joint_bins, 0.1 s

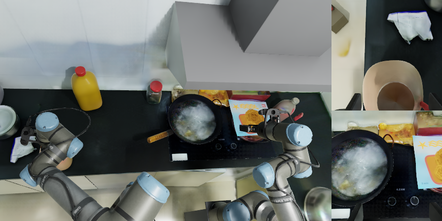R joints -72 -54 -110 -78 84 16, 378 -353 426, 49 2 -87, 0 -100 -2, 88. L joints -39 -82 -115 -58 102 -38, 363 623 238, 0 34 -94, 100 0 0, 88. Camera 14 211 1292, 46 -16 -87, -7 -99 14

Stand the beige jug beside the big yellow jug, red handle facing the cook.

128 128 128 128 128 128 255 128 128 128 128 128 128 139
